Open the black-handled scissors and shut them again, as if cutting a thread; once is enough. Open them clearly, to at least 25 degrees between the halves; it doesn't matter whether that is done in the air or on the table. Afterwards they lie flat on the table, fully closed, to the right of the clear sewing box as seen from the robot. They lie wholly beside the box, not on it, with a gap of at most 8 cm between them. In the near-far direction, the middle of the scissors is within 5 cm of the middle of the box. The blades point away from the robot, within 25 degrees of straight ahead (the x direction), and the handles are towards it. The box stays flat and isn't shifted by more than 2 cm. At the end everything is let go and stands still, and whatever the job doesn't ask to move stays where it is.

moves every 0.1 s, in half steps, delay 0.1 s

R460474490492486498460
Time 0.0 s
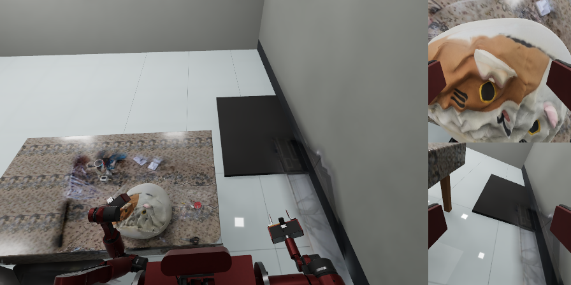C549 R590800374495535594594470516092e618785232 L377776380496584555577468555092e394786314

R421452478480474493460 L504498502
R409442477478468491482 L504498502
R409440477480468493494
R409440477480468493500
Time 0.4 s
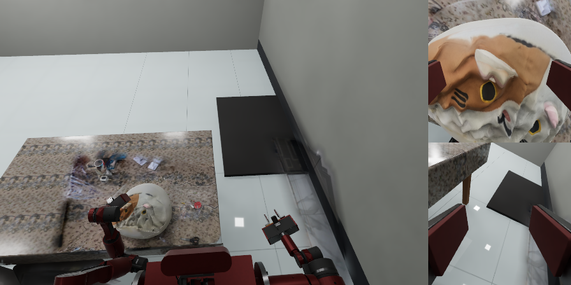C549 R574790370481546587588469536053e623788245 L377776380496584555577468555092e394786313

R407440477478468491500
R446464489488482495500
R486486501
R502504498
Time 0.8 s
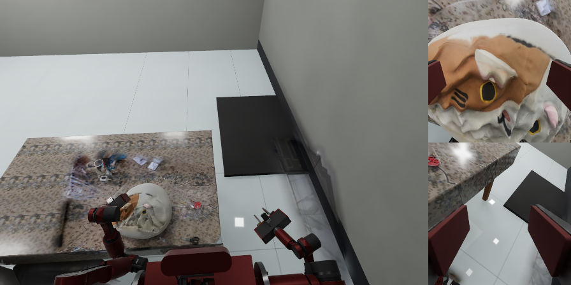C549 R559780367469555577579470553051e620794269 L377776380496584555577468555092e394786313

R502504498
R502504498
R502504500
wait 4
R486510501498498500500e490504505
R450532503490492503500e469512522
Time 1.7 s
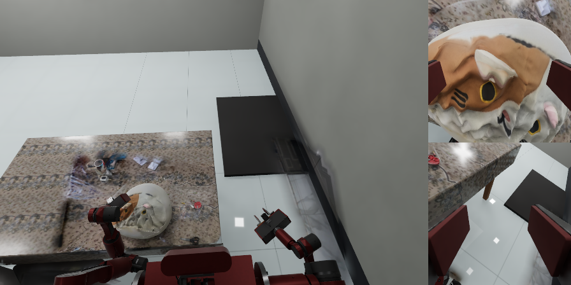C549 R559781367469556577579471554051e619794270 L377776380496584555577468555092e394786314

R400558505478480509500e441520547
R350574500470470508500e418524570
R308578486468460506500e399520587
R285576467468452500500e391510594
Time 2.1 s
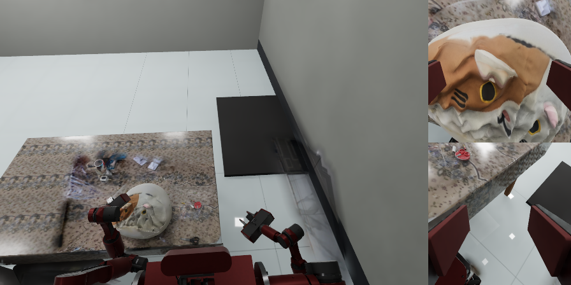C549 R535794367455567559570485570051e607797280 L377776380496584555577468555092e394786314

R283568444470446492500e385498598
R299558431477444487500e387488596
R332548425483448481500e397478585
R373540431489456479500e412474571
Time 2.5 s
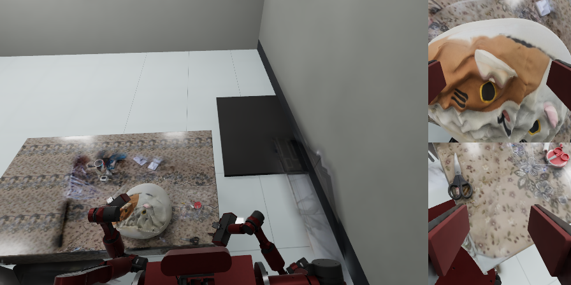C549 R492809355444580524537498593051e585797299 L377776380496584555577468555092e394786314

R413530447495466482500e435476553
R452518469497480488500e460484532
R483506489498492496500e483492513
R496500498
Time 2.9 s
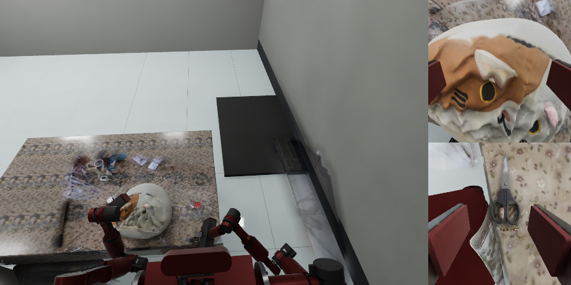C549 R476815345450586509516500599051e572793309 L377776380496584555577468555092e394786314

hold
hold
hold
R500508504500500500462
R500518506500500500462
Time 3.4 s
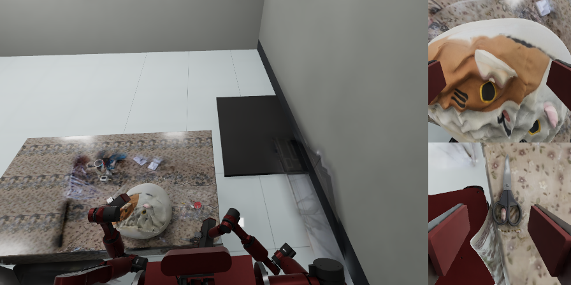C549 R476815345450586508516500599039e572793309 L377776380496584555577468555092e394786314

R502518508502500500485
R502514508
R502514506
R500514506
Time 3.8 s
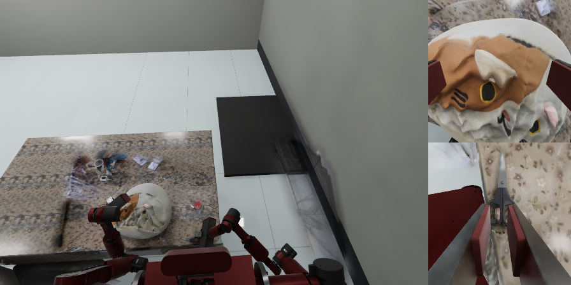C549 R476818347450586509516499599014e573793309 L377776380496584555577468555092e394786314

R500512506
R500510504
R500510504
R502510504
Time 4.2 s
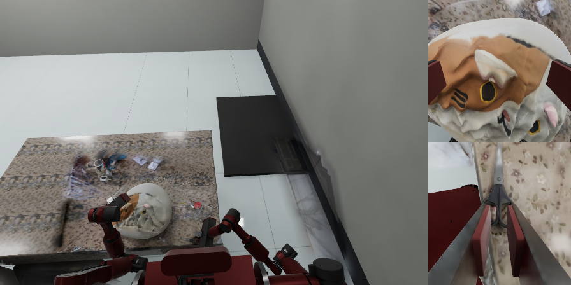C549 R476821348450586509516499599014e574793309 L377776380496584555577468555092e394786314

R502506502
R498506502
R496506502
R496506500
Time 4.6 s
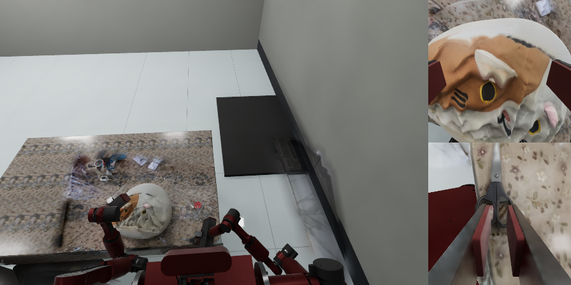C549 R476822348450586509516499599014e574794308 L377776380496584555577468555092e394786314

R496504500
R498506500
R498506500
R496506502
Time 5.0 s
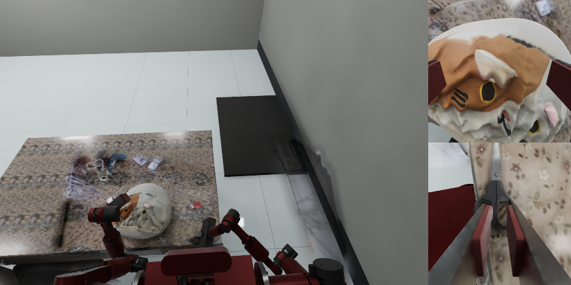C549 R475824348450586509516499599014e574794308 L377776380496584555577468555092e394786314

R496504502
R496504500
R496506500
R496506502
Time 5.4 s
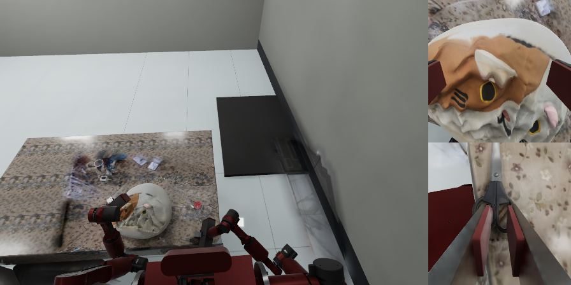C549 R475825349450586509516499599014e574794308 L377776380496584555577468555092e394786314

R498506502
hold
hold
hold
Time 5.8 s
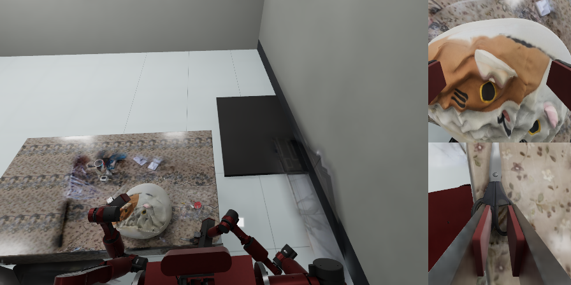C549 R474826349450586509516499599014e574794308 L377776380496584555577468555092e394786314

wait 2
R498500498
R494500496
R494500496
R494500498498500498500
R494500498
R494500496
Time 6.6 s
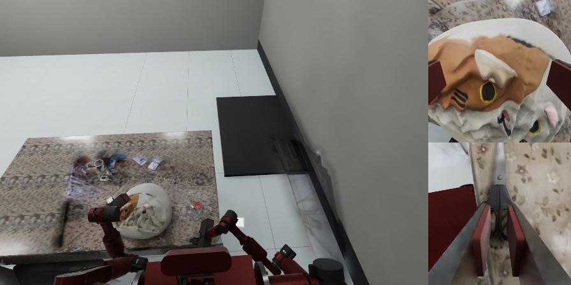C549 R473826348450586508515499599014e572794308 L377776380496584555577468555092e394786314

R496502496
R496504498
R496504500
R498506500
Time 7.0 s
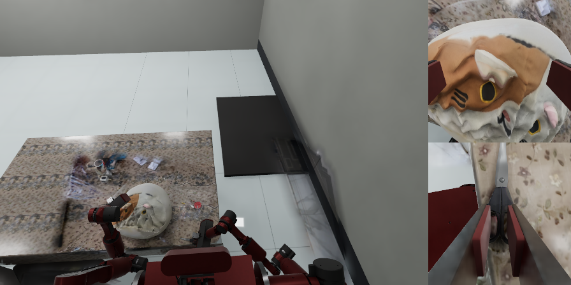C549 R472826348451587508515499599014e572793308 L377776380496584555577468555092e394786314

R498504500
R498504500
R498504502
R498506500
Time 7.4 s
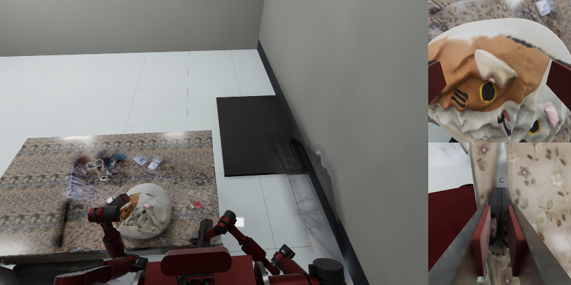C549 R472827348451587508516500599014e571794307 L377776380496584555577468555092e394786314

R498504500
R498502500
R500500500
hold
R500500500
hold
R500500502500500500529
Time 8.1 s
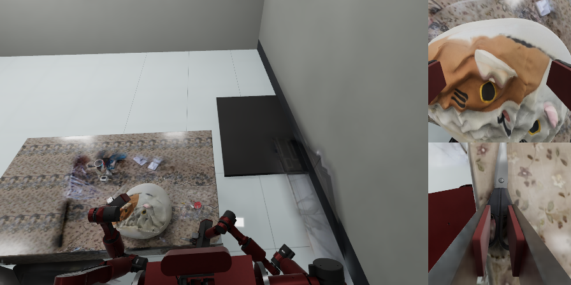C549 R471827348451587508516500599014e571793307 L377776380496584555577468555092e394786314

R502500504500500500529
R502500506500500500508
R500500504
hold
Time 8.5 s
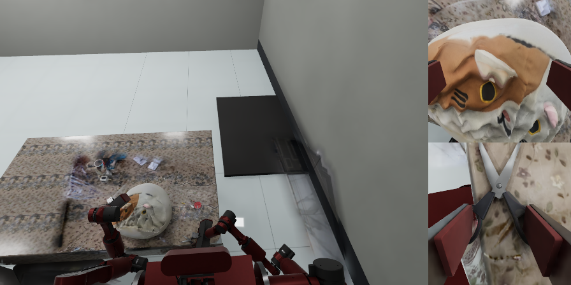C549 R471827348451587508516500599043e571793308 L377776380496584555577468555092e394786314

hold
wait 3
R500500500500500500460
R500500500500500500460
R500500500500500500481
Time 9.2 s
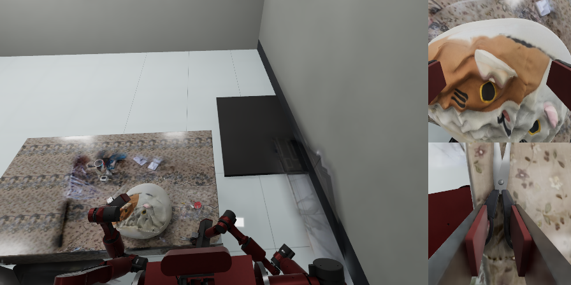C549 R471827349450586508516500599013e571793308 L377776380496584555577468555092e394786314

R500500500500500500494
R500500500500500500494
R500500500500500500494
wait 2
R502478504
R504456506
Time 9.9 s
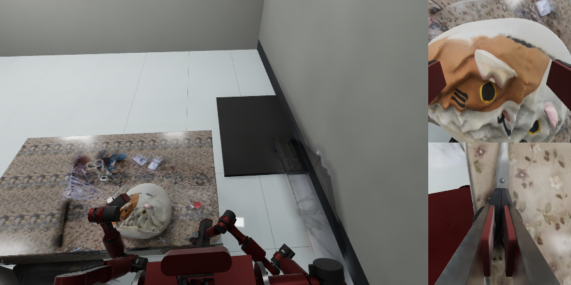C549 R471827348451587508515500599007e571793308 L377776380496584555577468555092e394786314

R507464512500516500494
R509478521500532500494
R511484521500538500494
R511484521500538500494
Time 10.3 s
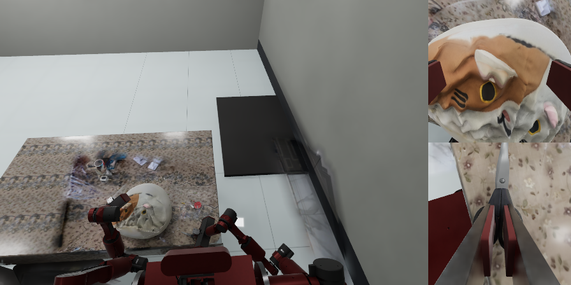C549 R473821352453587516531500595007e569793308 L377776380496584555577468555092e394786314

R509484521500536500494
R509484521502536500494
R511484521502538500494
R511484521500538500494
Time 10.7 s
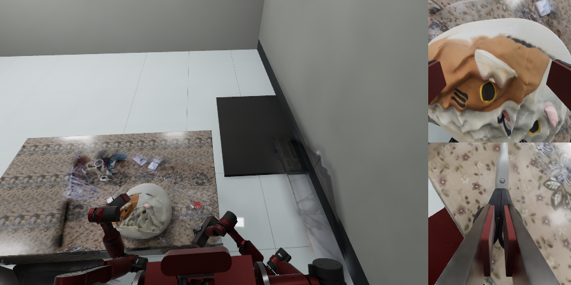C549 R476817357459587529556499583007e565793303 L377776380496584555577468555092e394786314

R511482521500536500494
R509482521500536500494
R509484521500538500494
R509484521500538500494
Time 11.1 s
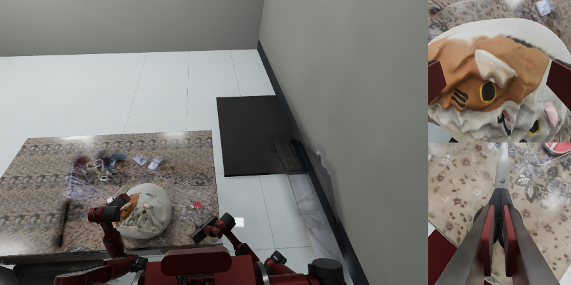C549 R478814361469586539577499563007e559793300 L377776380496584555577468555092e394786314

R505490510500520500494
R500496502
hold
hold
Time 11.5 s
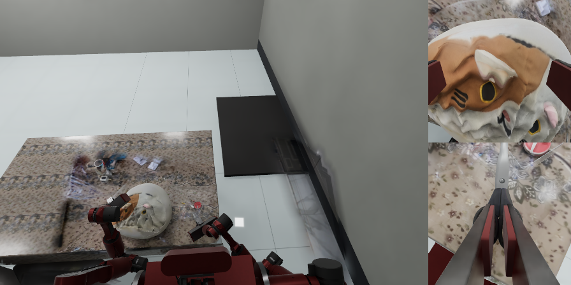C549 R479812363474586543585500553007e554791299 L377776380496584555577468555092e394786314

R505502520500508502494e494498496
R516510567502530504494e472492491
R534522608502554504494e451482485
R550538617500562502494e437474483
R557554597500558500494e437472481
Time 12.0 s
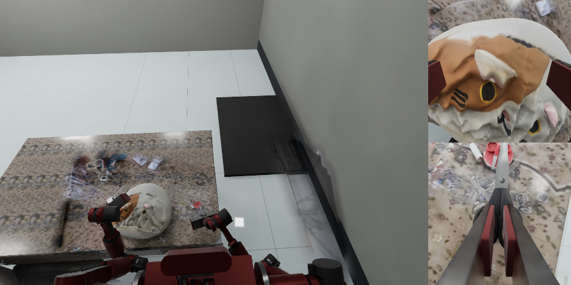C549 R485815380485586549596501527007e548789297 L377776380496584555577468555092e394786314

R549558563498546498494e447474481
R531540528498526496494e465482488
R510516509498508498494e486492495
hold
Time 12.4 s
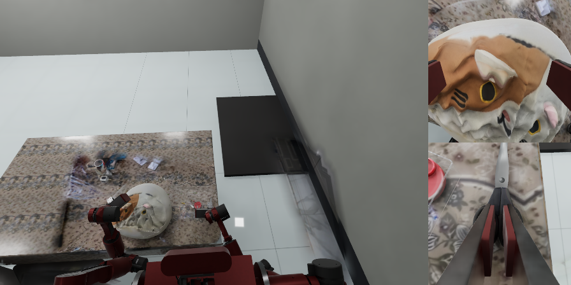C549 R494825391501586551600500499007e539785294 L377776380496584555577468555092e394786314

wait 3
R500502500
R500504500
R500506500
R500506500
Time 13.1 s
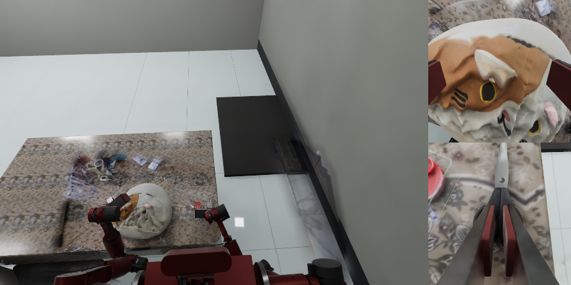C549 R494826391501586551600500499007e538785294 L377776380496584555577468555092e394786314

R500506500
R500506500
R500506500
R500504500
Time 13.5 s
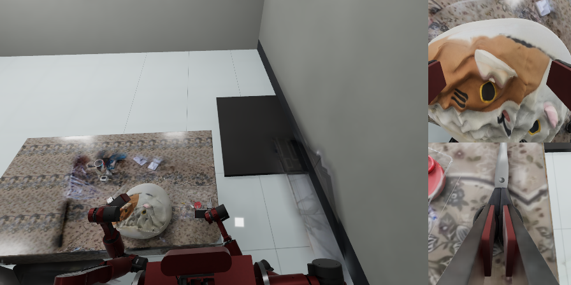C549 R494826392500586551600500500007e538785294 L377776380496584555577468555092e394786314

R500504500
hold
R500504500
R500504500
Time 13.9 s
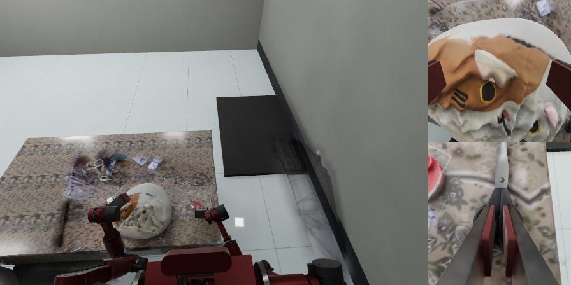C549 R494827392500586551600500500007e538785294 L377776380496584555577468555092e394786314

R500504500
hold
R500504500
R500504500
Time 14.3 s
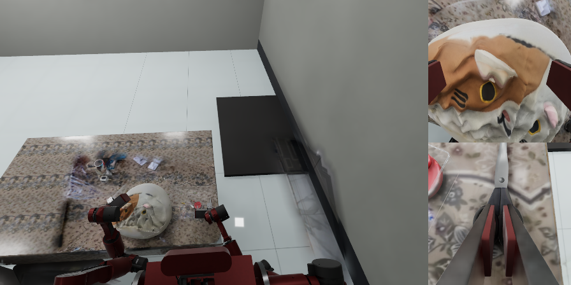C549 R493827392500586551600500500007e538785294 L377776380496584555577468555092e394786314

R500500500
hold
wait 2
R500500500500500500514
R500500500500500500505
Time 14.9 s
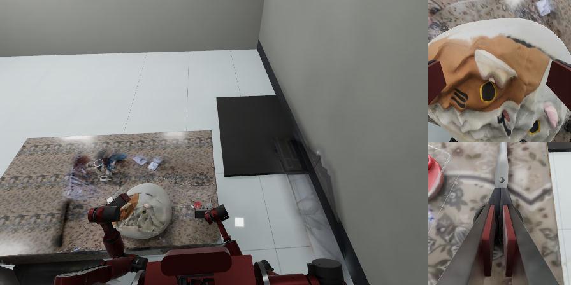C549 R493828392500586551600500500011e538785294 L377776380496584555577468555092e394786314

R500500500500500500495
hold
hold
hold
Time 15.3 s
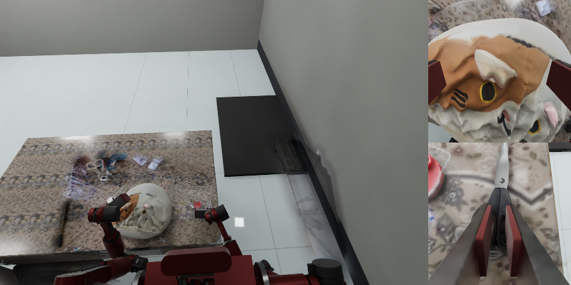C549 R493828392500586551600500500011e538785294 L377776380496584555577468555092e394786314

hold
R500488500
R500476500
R500454500
R500438502
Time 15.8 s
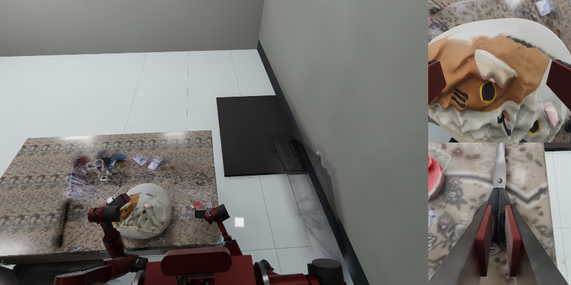C549 R494825391500587550600500500011e538784294 L377776380496584555577468555092e394786314

R498434502502500500540
R498432502502500500540
R498444500500500500540
R500454500500500500540
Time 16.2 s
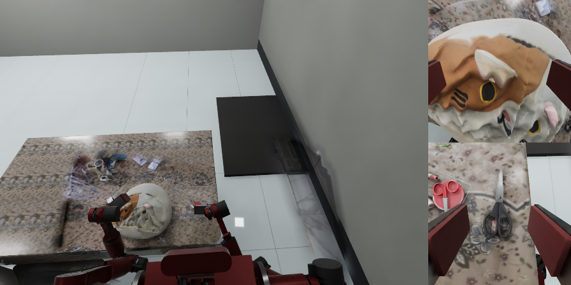C549 R494812391500586551600500500060e535782297 L377776380496584555577468555092e394786314

R500476500500500500524
R498492502500500500505
R500500500
hold
